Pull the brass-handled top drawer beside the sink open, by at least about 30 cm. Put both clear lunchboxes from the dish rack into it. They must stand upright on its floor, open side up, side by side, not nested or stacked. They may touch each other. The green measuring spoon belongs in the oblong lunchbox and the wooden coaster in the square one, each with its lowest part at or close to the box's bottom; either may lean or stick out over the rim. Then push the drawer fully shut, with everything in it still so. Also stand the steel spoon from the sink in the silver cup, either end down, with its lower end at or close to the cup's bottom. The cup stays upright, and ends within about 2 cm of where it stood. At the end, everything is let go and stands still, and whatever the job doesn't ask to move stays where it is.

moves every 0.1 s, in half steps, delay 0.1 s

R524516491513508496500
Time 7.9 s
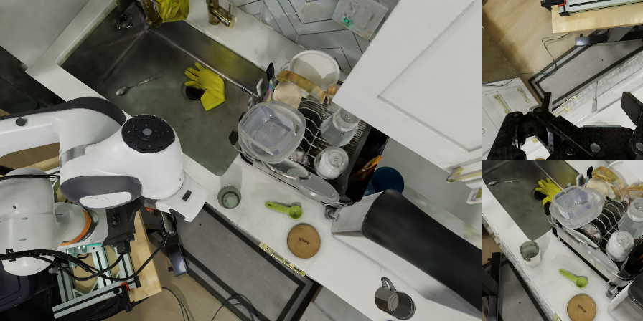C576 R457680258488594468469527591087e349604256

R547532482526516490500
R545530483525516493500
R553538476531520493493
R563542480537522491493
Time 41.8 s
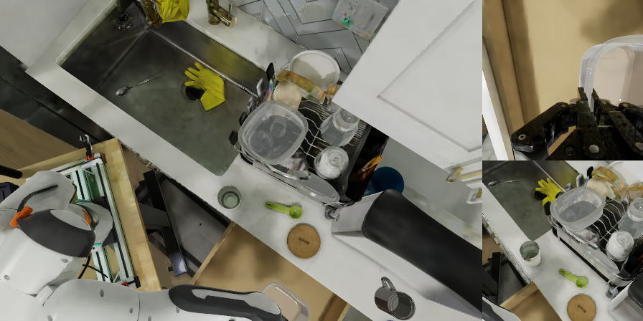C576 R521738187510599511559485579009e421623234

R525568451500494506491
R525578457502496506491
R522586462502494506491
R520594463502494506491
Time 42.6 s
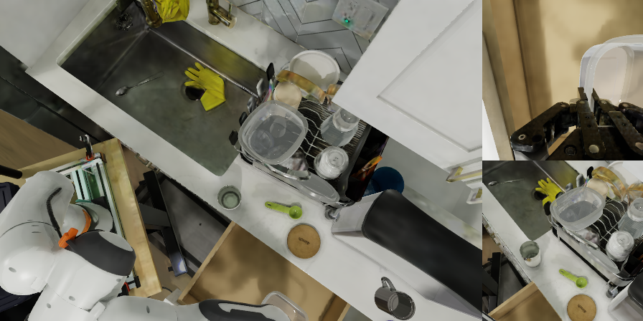C576 R523760178503599512560489579009e431638227

R518552499501494496491
R519542501501496496491
R517538501501496496491
R515536502501496496491
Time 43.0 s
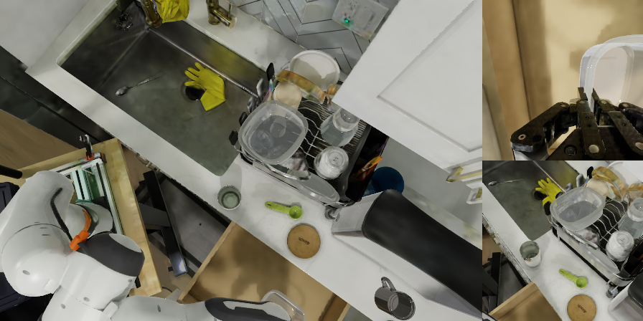C576 R523766178502599511560490579009e433642226

R515538502501496496491
R515538502501496496491
R515538502501496496491
R515538502501496496491
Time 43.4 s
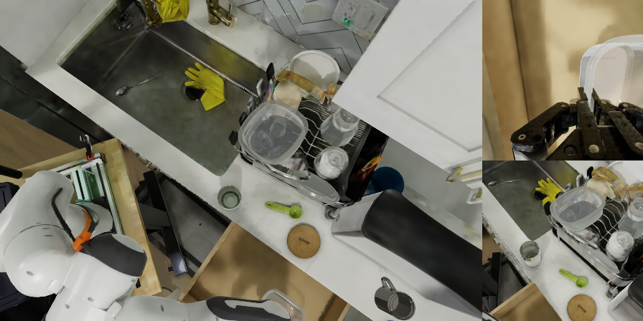C576 R523768178502599511560490579009e434643226

R515534502503496495491
R517528501503496495491
R515524502503496495491
R515524502503496495491
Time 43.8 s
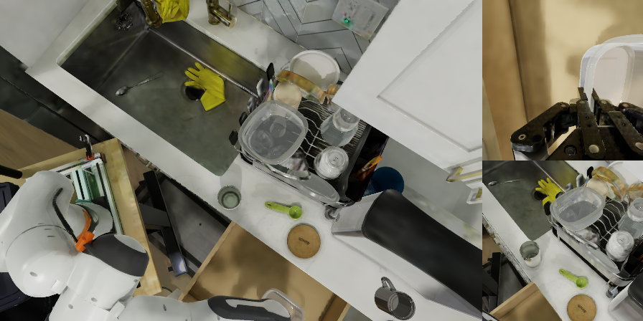C576 R523770178502599511560490579009e435644225

R513524502503496495491
R513524502503496495491
R511522503
R509518504
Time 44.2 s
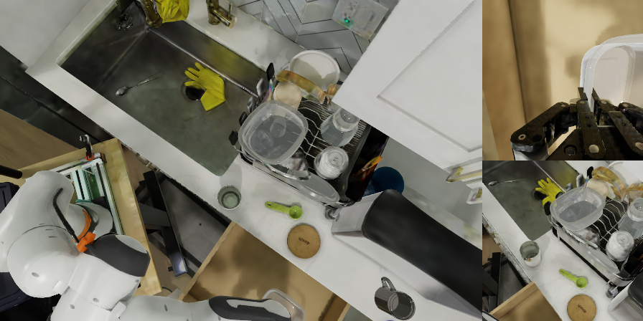C576 R524771178503599511559489580009e435645225

R505512503
R503506503
R501504504
R499504504
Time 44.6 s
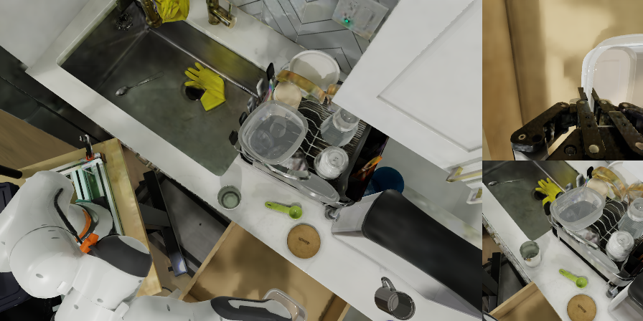C576 R525772178504599512558488580009e436647225

R499504504
R499504504500500500517
R499504504500500500517
R499504504500500500517
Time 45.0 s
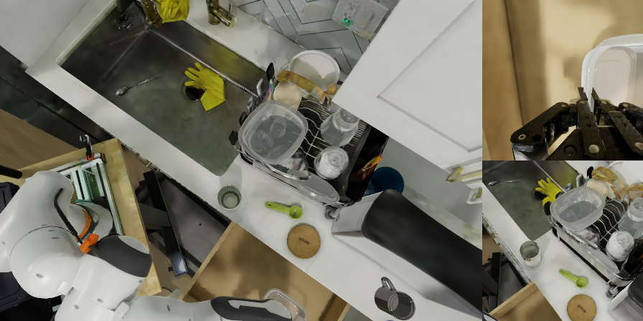C576 R525773178504599512558488580019e436647225

R501500502500500500507
R502490499
R504484499
R501484498
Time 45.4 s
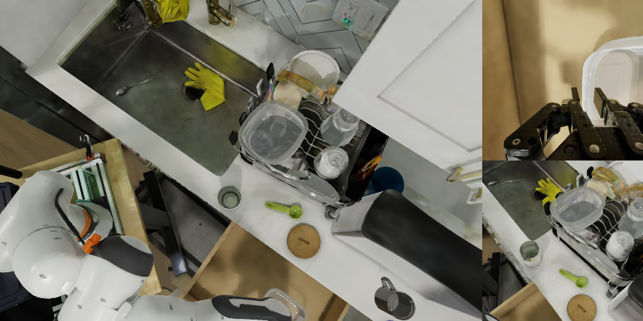C576 R525774178503599512558488581026e436648225

R500486500
R496490501
R494492502
R493494504
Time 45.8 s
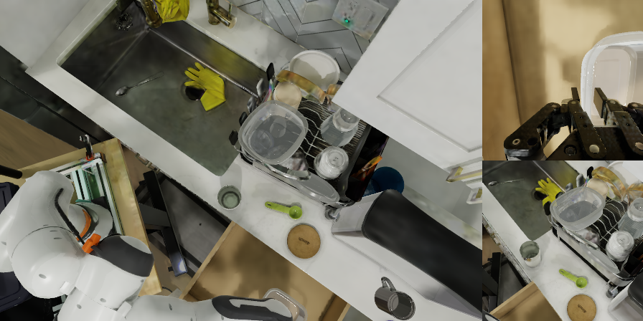C576 R526773178504599511558488581026e436647225

R490450501
R487406498
R481378526493502498500
R473370556484502496500
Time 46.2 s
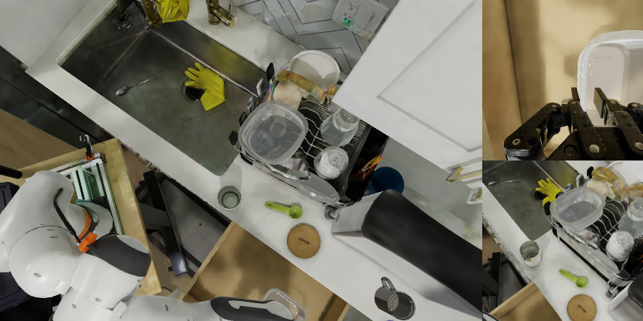C576 R527764177506599512558487581026e434642228

R461384595476504497500
R455400617470504498500
R450410627466506497500
R449414625465506496500
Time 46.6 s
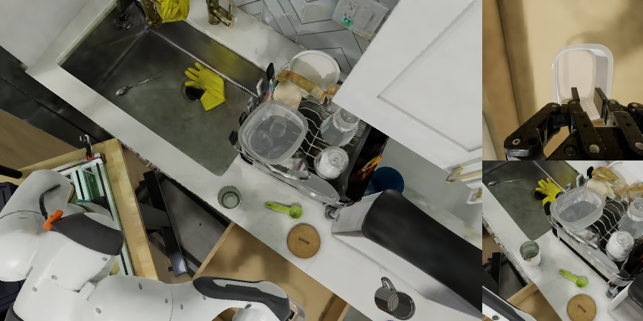C576 R526747193509600502558494581026e426627238

R449414617465504496500
R451412612467504493500
R455412609469504492505
R459410608470504490505
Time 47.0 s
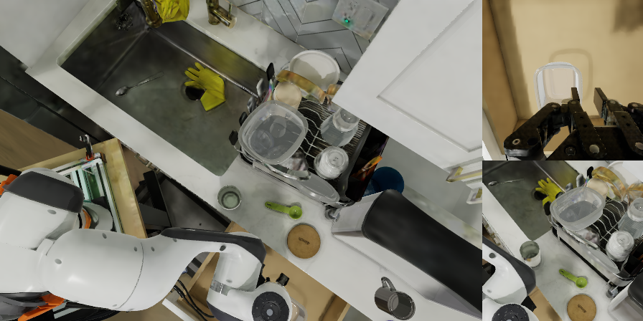C576 R522734212511598486559505581026e414614251

R461412609474504489505
R464412611477502486500
R464414611483502486500
R462416611488502487500
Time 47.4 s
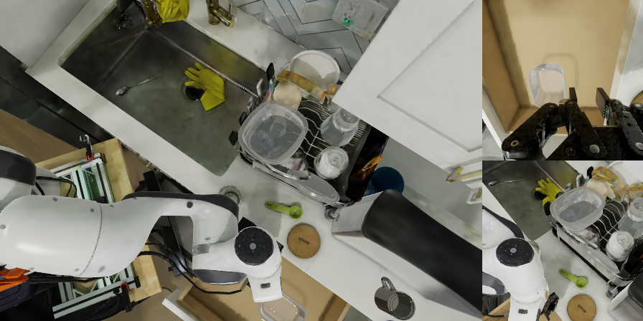C576 R518721231516595475560510580031e401607258

R462416613492500486500
R465416616494500485500
R468426603496498487500
R470434590498498486500
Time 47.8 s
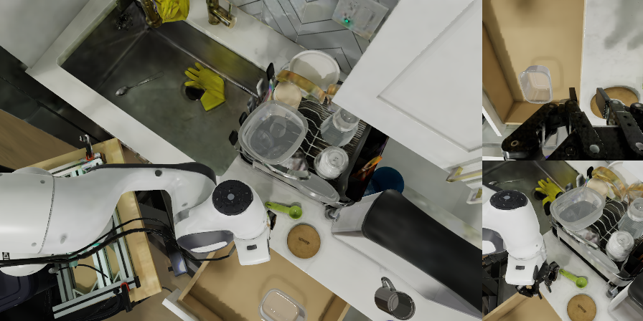C576 R514709250523594475559507580031e390603260

R475442578500500487500
R481462549499502490500
R484464551501500489500
R484462559505500488500
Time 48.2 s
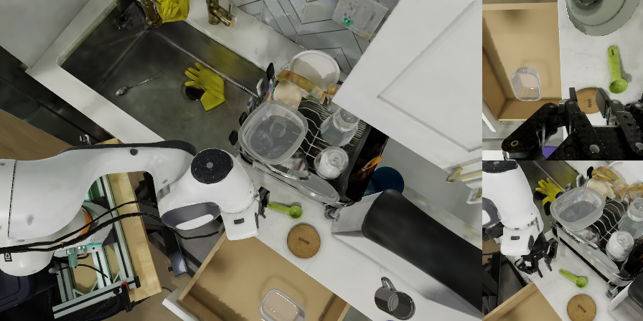C576 R511701261528593477558503581031e381602261

R482456574507500488500
R485464563507500490500
R482462568509500489500
R481460570513500488500
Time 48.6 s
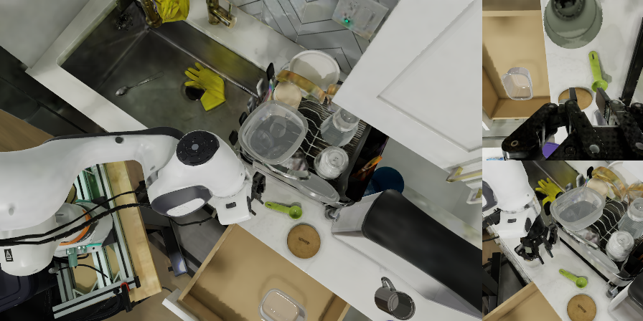C576 R510696270532592480557498582031e376601261

R480456581517498487500
R484464565513500488500
R484462567515498487500
R484462573517498487500
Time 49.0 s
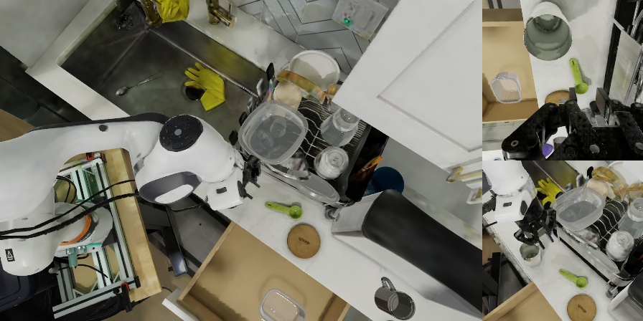C576 R507691280537592486555491583031e371601261

R484460580521498486500
R486466567518498489500
R486470558516498489500
R488472551514498490500
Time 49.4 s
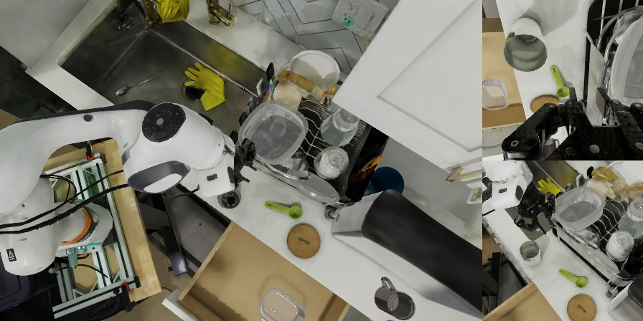C576 R505686290541591495552481583031e367601260

R491476546514498490500
R491478542512500490500
R492482536512500492500
R492484531510500493500
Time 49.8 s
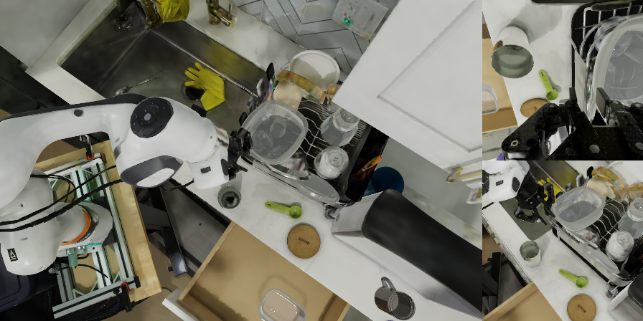C576 R504683296544590500550475583031e365601260

R494484529508500493500
R495484526508500493500
R495484526508500493500
R495486526508500493500
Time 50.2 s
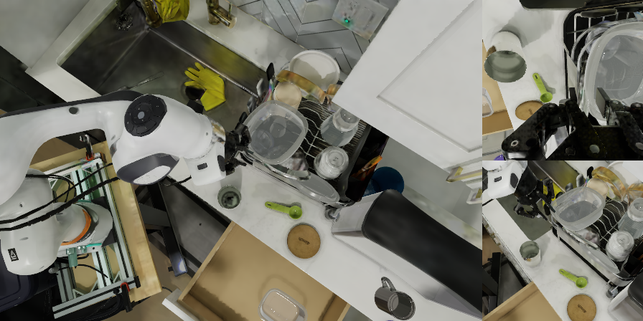C576 R504682299545589503549472582031e364601259

R495488520507500494500
R496490516505500496500
R497492511
R497492511
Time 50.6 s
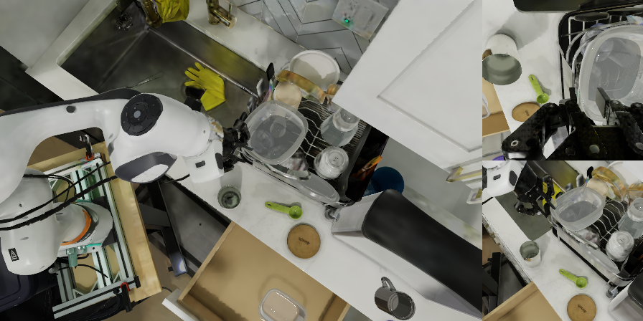C576 R503681300546589505549470582031e363601259

R496494509
R498494509
R498494507
R499496504
hold
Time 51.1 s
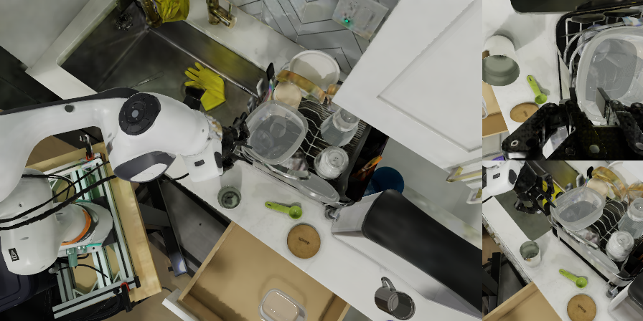C576 R503680301547588506548469582031e363601259

hold
hold
hold
hold
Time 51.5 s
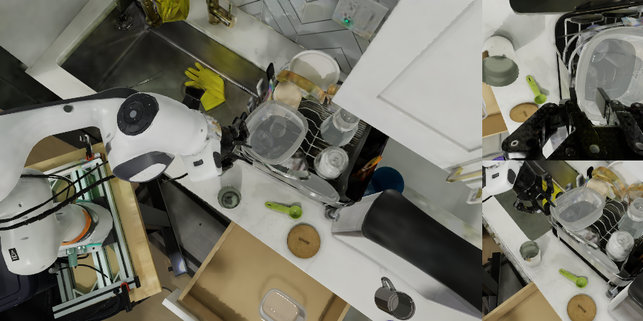C576 R503680301547588506549468581031e363601259

R512524507500506500500
R522542510501510502500
R526546509499510502500
R535552504496506501500
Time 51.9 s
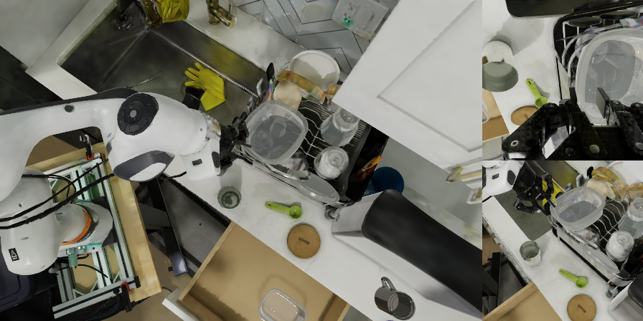C576 R503683303547588506552467579031e364601259

R543552498
R544550493494502500500
R540544493494500500500
R536536494494500500500
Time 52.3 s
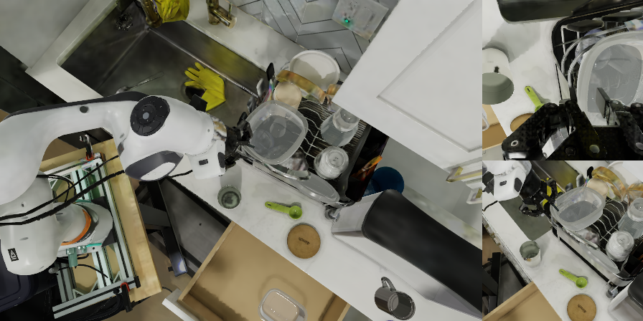C576 R505689304546588506553466578031e368601261

R534530494494500500500
R531526493493500498500
R531524493493500498500
R529520494493500498500
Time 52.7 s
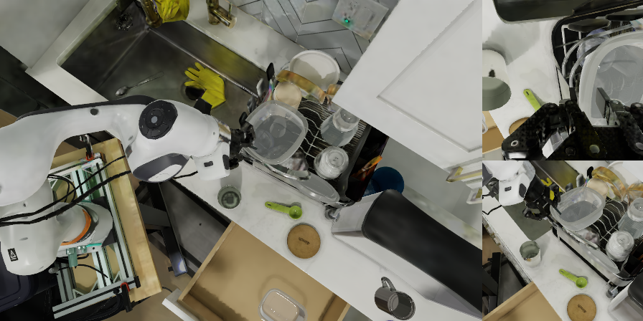C576 R507692304547588506553466578031e371601262

R527522492494500500500
R526522488494500500500
R524518489492500500500
R522514489494498500500
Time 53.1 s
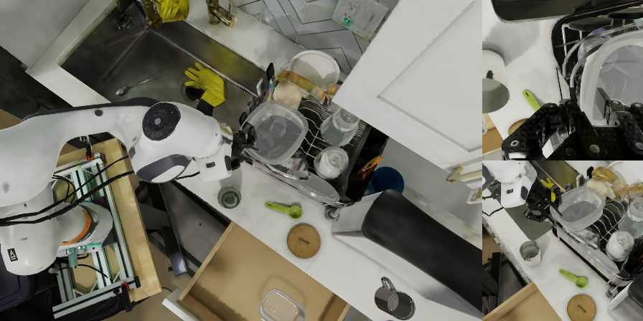C576 R508694303546588506554466578031e373601262

R522512491493498498500
R521510494493498498500
R521510492494498500500
R521512492494498500500
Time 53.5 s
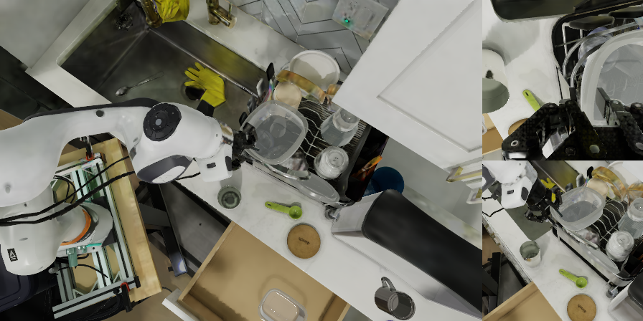C576 R508694303547588506553467578031e373601263

R519510494
R518506497
R513502502
R507498502
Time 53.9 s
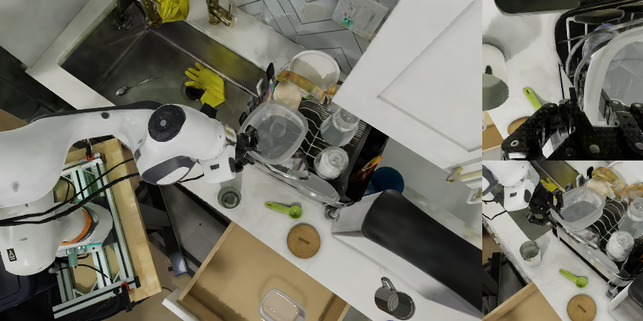C576 R510696302547588504552468579031e375601263

R502496501
R498496501
R496496499
R495498497
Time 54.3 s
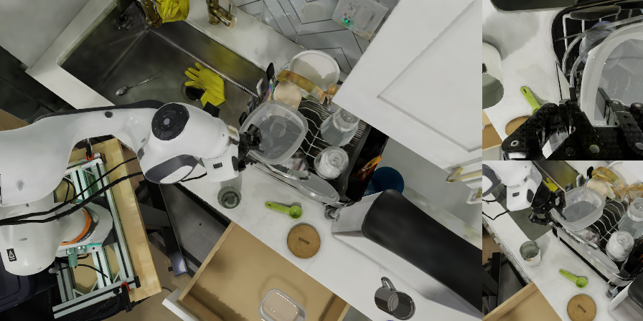C576 R511696302547588504553468579031e376601263

R495498497
R495498497
R495498497
R495498497
R495498497
R495498497
R495498497
R495498497
R495498497
R496498499
R496498499
R496500499
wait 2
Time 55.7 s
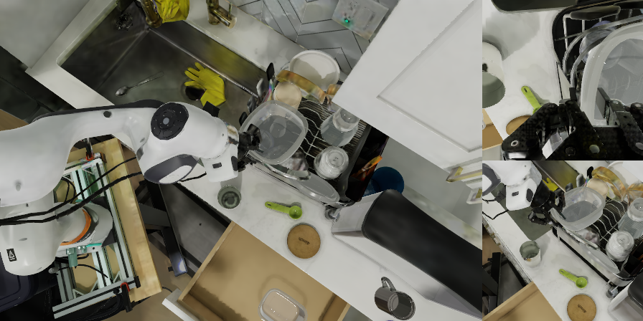C576 R511695302546588504553469579031e376601263

R498502501
R498502501
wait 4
R501500502500500500469
R501500502500500500469
R501500502500500500470
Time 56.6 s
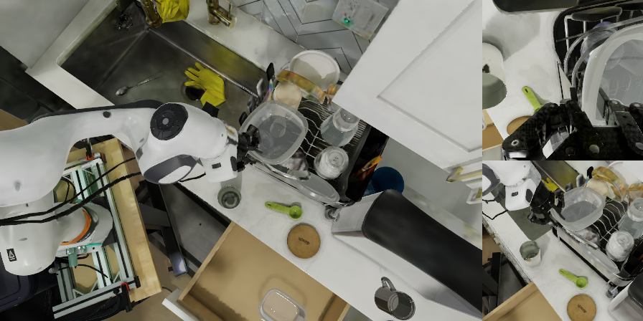C576 R510695302547588504553469579014e376601263

R501500502500500500486
R500500500500500500489
R500502500500500500489
R500502500500500500489
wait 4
R488458503
R478416504
R467404480499504502490
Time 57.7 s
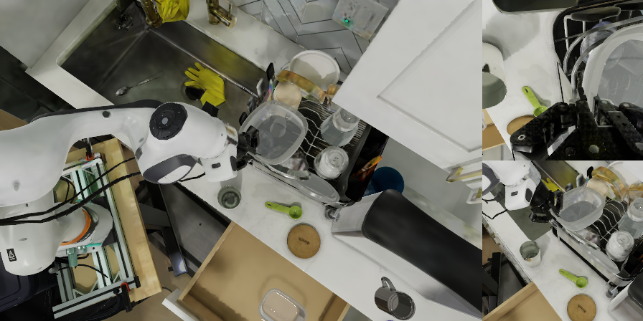C576 R510693302547588504553469579010e373601263

R462404457500506506490
R462422440501508510490
R466446427503508512490
R473464416504506513490
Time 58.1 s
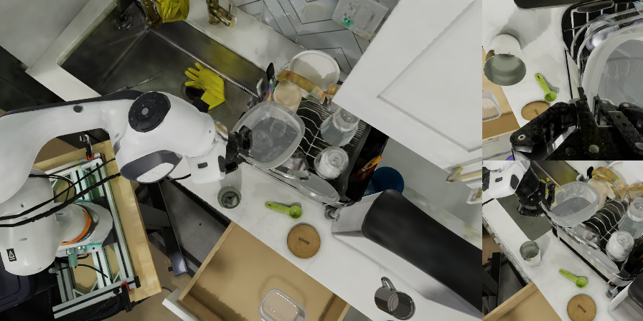C576 R504681294544590499558472576010e364601260

R477476413504506513490
R482484432503502512490
R481484435503502512490
R477482434504502513490
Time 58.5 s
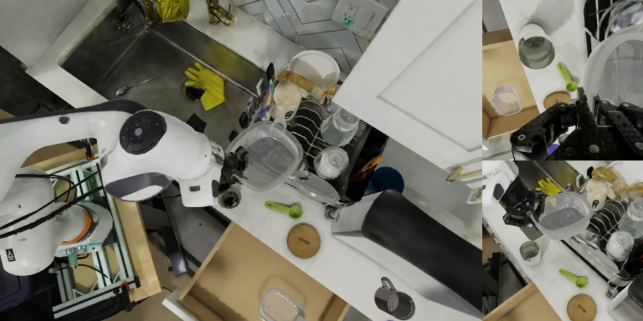C576 R500679281539592495564477573010e359602259

R474480424504504513490
R480478439505502511490
R481474437507502510490
R481474435507502510490
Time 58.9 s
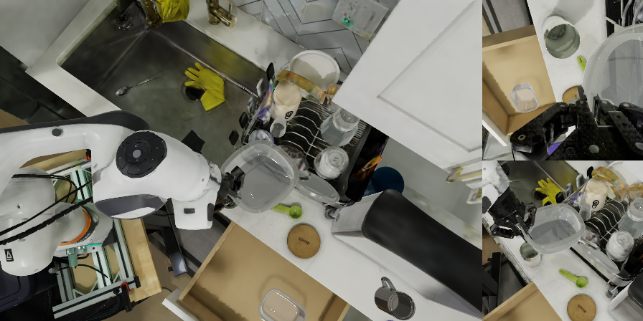C576 R496677269533594492569481570010e356602258

R478474425506502513490
R485476440505500511490
R484478438507500510490
R483480434507500510490
